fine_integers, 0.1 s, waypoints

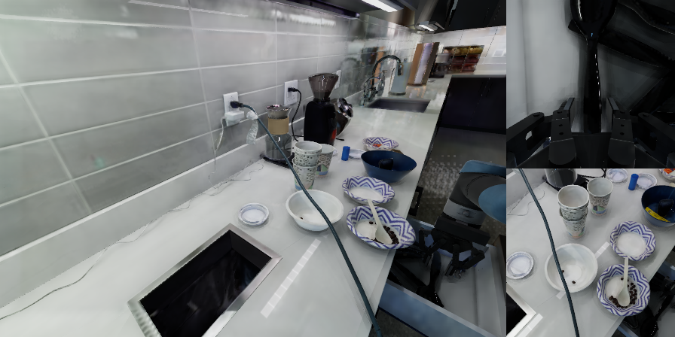R 485 -52 -122, -18 17 -97, 68 73 0, 38. Camera 94 433 426, 88 5 -48, 2 -100 -6
48454,-5209,-12177,-10657,-26986,-1360,3784

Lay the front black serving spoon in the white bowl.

48342,-4878,-12598,-10598,-26898,-1431,0
